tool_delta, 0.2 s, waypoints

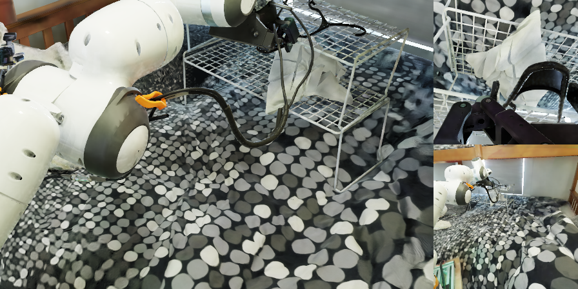R 130 530 1134, 35 83 43, -83 5 56, 79. Camera 898, 0 58 81, 100 0 0

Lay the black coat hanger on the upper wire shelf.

R506498495500500500499
